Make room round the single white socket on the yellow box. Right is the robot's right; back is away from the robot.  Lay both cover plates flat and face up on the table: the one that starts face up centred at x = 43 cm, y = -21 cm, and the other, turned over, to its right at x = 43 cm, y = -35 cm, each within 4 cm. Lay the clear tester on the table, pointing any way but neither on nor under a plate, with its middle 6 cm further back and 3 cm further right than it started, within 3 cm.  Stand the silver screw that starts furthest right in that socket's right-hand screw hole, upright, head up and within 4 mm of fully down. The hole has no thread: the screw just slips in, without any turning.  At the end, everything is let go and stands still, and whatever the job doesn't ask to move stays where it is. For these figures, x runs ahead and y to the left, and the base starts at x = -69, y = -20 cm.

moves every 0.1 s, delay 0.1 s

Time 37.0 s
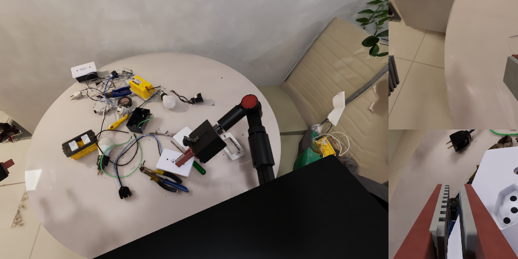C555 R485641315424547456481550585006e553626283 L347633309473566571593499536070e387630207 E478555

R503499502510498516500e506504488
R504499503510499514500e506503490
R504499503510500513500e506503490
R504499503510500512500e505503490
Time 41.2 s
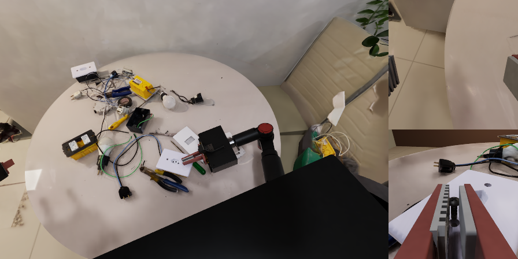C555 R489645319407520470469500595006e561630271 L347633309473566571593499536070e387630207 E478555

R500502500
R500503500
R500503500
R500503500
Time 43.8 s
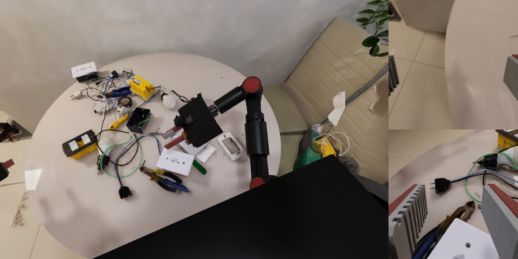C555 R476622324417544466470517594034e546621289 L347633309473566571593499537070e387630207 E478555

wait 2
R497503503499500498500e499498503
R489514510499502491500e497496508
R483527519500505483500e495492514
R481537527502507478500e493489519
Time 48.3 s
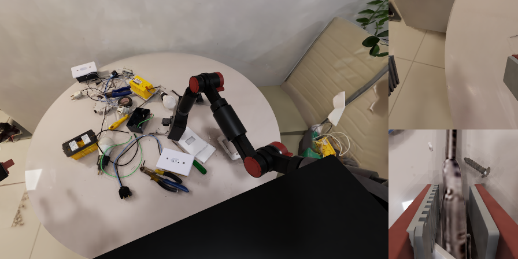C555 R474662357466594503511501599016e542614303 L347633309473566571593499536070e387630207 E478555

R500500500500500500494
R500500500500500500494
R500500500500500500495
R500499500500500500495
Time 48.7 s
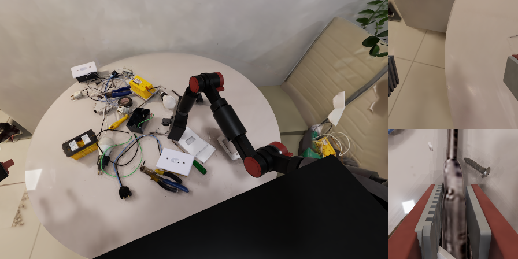C555 R474662357466594503511501599014e543614303 L347633309473566571593499536070e387630207 E478555

R501494501501502508506
R501489503502504516500
R501491506503508515500
R500493509503512513500
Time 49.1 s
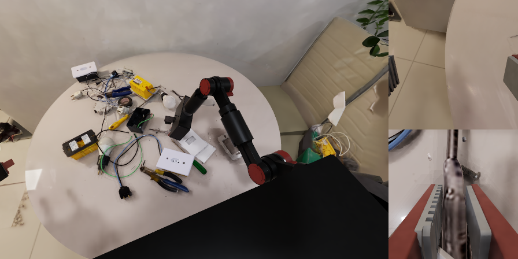C555 R475660359453588508516500599014e546618299 L347633309473566571593499536070e387630207 E478555

R498495510502512509500
R496496511501511506500
R496497511501510505500
R495498512501509502500
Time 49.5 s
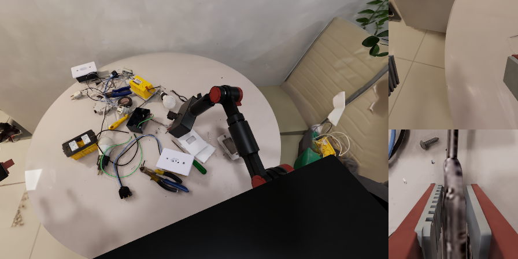C555 R474657364444581520533500594014e547622292 L347633309473566571593499536070e387630207 E478555

R495500511500507500500
R494499510500506500500
R495499509500506500500
R496499506500504500500
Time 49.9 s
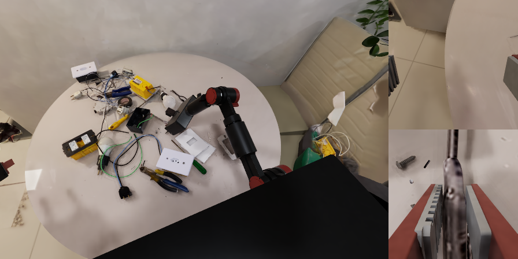C555 R471657369446580527544500590014e545621291 L347633309473566571593499536070e387630207 E478555

R498493509501509503500
R498486514503515505500
R500481512505516506500
R503480508505515507500
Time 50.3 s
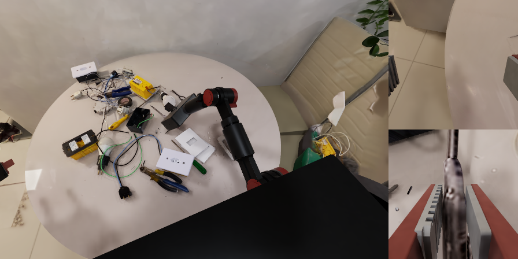C555 R471652374448575540561500580014e543620288 L347633309473566571593499536070e387630207 E478555

R502489503503508504500
R500498500
hold
hold
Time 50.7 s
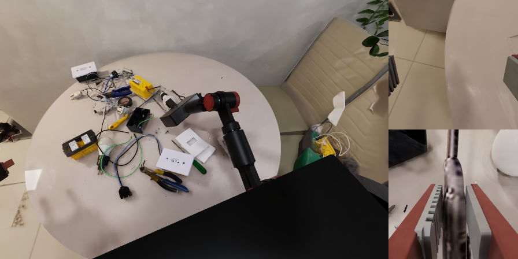C555 R471649375448572546566500575014e542621282 L347633309473566571593499536070e387630207 E478555

R502500499499508501500
R504500498498516502500
R503500497498517501500
R503501498498517501500
R503500498498517501500
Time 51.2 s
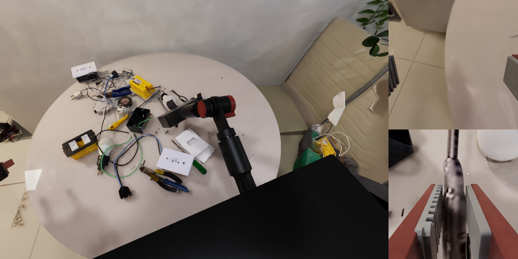C555 R473650374459573555583504556014e537619276 L347633309473566571593499536070e387630207 E478555

R503500497498517501500
R503500497499517501500
R503500497498517501500e495496498
R503500497498517501500e496497504
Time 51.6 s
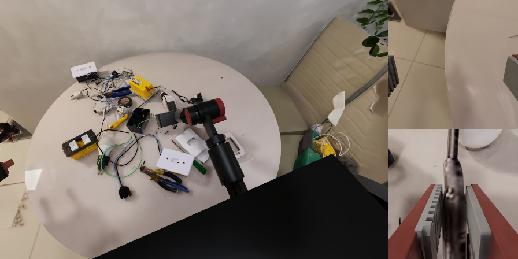C555 R474650372474574562595507531014e532615271 L347633309473566571593499536070e387630207 E478555

R504500499499516500500
R503501498498516501500
R502501498497517501500
R503505499494515501500e494493520
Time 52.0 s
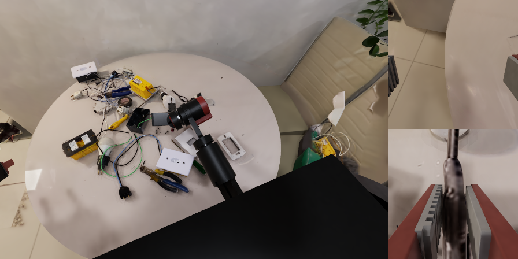C555 R476651372490576564599509505014e529613274 L347633309473566571593499536070e387630207 E478555

R503508499491511501500e498495526
R503505501494506500500
R501504501496503500500
R500507501494502501500
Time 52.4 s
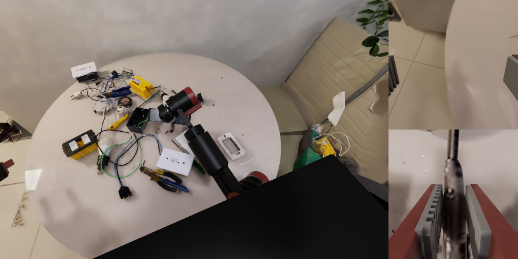C555 R477654371496582557599509493014e528610281 L347633309473566571593499536070e387630207 E478555

R501507501494501501500e503499517
R501506501495501501500e505501517
R501505501495501501500
R501505501496501500500
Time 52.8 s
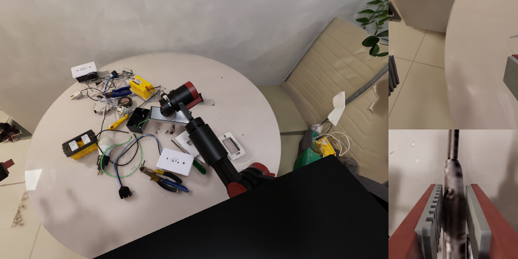C555 R477657372496587550599510491014e528609286 L347633309473566571593499536070e387630207 E478555

R501504501497501500500
R500503500497501501500
R501503500497501501500
R501504500496501500500e504500513
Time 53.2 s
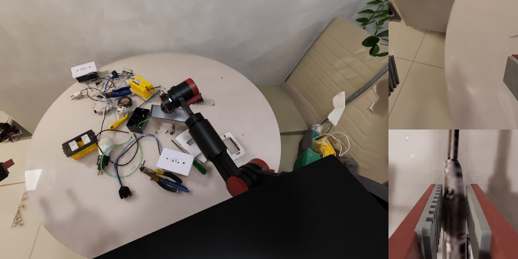C555 R477658372496589546599511489014e528608289 L347633309473566571593499536070e387630207 E478555

R500504501496501500500e504499514
R500504502497500500500
R500504500497500500500
R501504500497501501500
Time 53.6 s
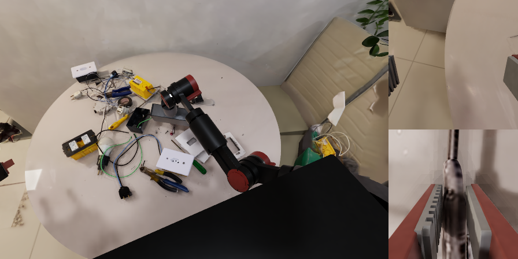C555 R477661372496591541599510488014e529607293 L347633309473566571593499536070e387630207 E478555

R501503501496501501500
R501504501496501500500
R500503500497501500500
R500502500
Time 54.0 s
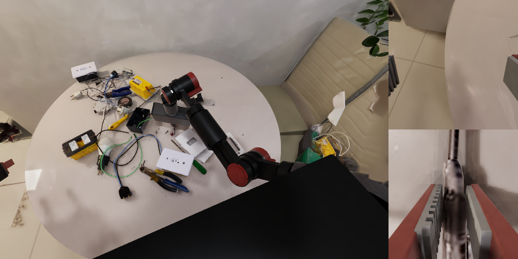C555 R478662372496593536599510486014e529606295 L347633309473566571593499536070e387630207 E478555

hold
hold
hold
hold
R500500500500500500519
